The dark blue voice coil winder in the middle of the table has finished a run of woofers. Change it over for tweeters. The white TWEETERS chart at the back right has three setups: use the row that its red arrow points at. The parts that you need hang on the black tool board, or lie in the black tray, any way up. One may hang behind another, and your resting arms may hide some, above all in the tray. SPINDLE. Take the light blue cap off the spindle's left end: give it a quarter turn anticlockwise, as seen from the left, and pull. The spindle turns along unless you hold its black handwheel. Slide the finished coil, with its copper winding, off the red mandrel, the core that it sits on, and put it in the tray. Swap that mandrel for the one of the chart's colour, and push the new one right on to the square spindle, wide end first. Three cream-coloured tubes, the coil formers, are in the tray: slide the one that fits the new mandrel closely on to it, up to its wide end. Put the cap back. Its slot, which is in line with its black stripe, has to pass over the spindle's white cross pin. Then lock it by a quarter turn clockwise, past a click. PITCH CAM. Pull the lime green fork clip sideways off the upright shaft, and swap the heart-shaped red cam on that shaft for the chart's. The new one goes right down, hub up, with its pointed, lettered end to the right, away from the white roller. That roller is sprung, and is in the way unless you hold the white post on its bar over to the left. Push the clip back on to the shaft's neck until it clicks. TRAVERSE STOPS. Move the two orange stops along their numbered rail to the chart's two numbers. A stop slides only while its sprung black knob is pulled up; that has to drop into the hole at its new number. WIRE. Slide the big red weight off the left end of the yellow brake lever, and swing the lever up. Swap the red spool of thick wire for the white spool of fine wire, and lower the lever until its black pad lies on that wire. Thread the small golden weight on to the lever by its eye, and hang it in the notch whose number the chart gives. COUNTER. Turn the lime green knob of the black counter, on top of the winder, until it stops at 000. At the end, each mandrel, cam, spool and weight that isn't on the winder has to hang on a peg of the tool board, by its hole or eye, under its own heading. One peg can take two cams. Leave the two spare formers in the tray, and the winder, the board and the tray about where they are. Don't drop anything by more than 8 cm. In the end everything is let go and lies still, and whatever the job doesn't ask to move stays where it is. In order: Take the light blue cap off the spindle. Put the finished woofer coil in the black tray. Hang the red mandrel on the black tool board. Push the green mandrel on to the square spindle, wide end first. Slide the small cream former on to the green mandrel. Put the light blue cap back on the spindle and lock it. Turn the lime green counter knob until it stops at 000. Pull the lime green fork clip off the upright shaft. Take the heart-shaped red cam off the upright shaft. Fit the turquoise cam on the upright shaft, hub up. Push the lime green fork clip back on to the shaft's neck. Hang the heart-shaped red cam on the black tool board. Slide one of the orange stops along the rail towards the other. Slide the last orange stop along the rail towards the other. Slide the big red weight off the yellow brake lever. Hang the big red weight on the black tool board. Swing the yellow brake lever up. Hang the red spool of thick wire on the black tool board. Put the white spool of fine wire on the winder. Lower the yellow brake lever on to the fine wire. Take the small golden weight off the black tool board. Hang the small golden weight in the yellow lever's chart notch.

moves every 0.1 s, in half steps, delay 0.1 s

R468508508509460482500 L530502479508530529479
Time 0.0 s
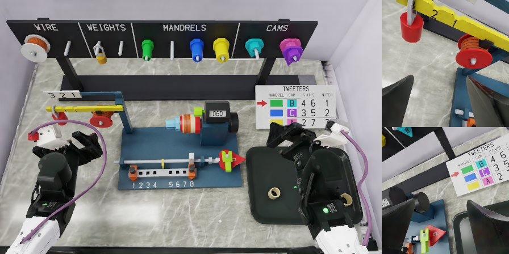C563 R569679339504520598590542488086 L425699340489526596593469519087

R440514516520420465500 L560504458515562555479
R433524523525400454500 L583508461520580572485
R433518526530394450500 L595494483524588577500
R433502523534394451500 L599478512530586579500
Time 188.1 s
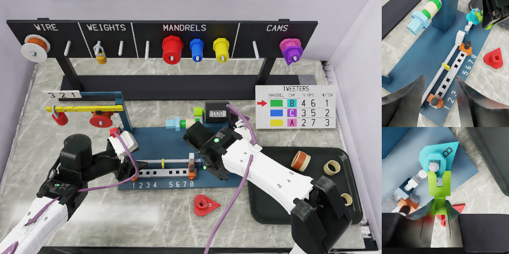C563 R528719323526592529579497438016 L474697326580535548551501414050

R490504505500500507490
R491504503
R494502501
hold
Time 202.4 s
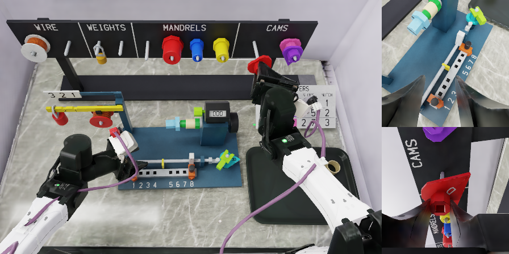C563 R554664376522516596492599486030 L474697326580535548551501414050

hold
hold
R502500508
R501500517
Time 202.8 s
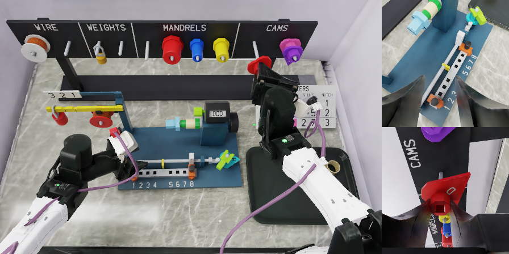C563 R554664376522516596492599485030 L474697326580535548551501414050

R499500521
R499510523
R499522523
R500532522
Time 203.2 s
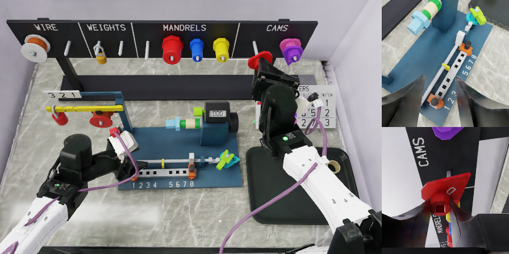C563 R554660377521514597491599488030 L474697326580535548551501414050

R501528517
R502524516
R503520514
R503520514
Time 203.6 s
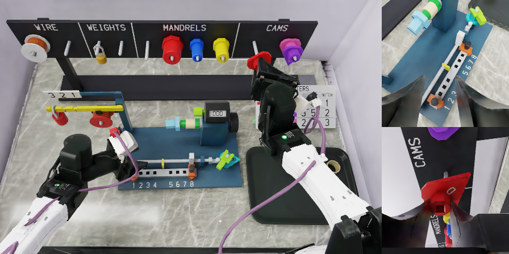C563 R554662378521515597492599487030 L474697326580535548551501414050

R502518511
R498512506
hold
R500496500
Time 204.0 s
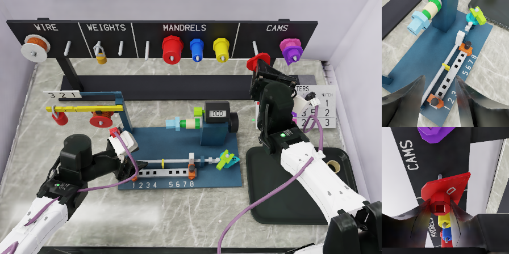C563 R554665379521517596492598484030 L474697326580535548551501414050

R500496500
hold
hold
hold
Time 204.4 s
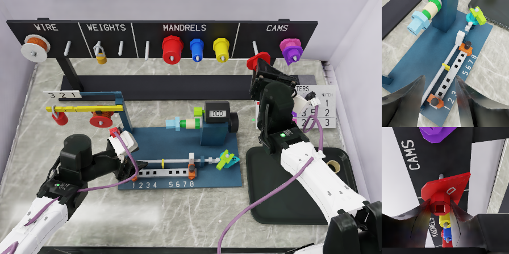C563 R554664379521516596492599485030 L474697326580535548551501414050

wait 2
R499502502
R500502504
R499502509
R500502512
R499500516
